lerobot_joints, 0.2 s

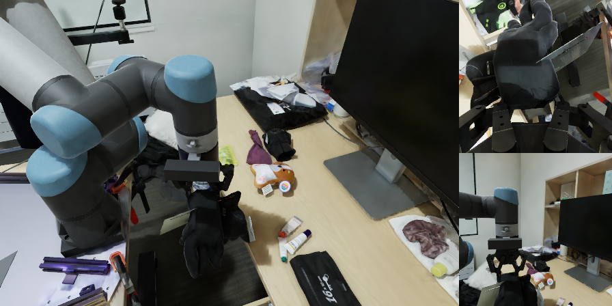R joints -231 -117 143 -116 -90 64, 270 -116 170, 0 0 -100, -91 41 0, 45. Camera 188 -497 648, 26 69 -68, 94 -35 0
{"j1.pos": -230.6, "j2.pos": -116.6, "j3.pos": 142.6, "j4.pos": -115.8, "j5.pos": -89.8, "j6.pos": 63.7, "grip.pos": 53}

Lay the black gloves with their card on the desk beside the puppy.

{"j1.pos": -223.9, "j2.pos": -117.9, "j3.pos": 136.3, "j4.pos": -108.2, "j5.pos": -89.8, "j6.pos": 66.4, "grip.pos": 6}
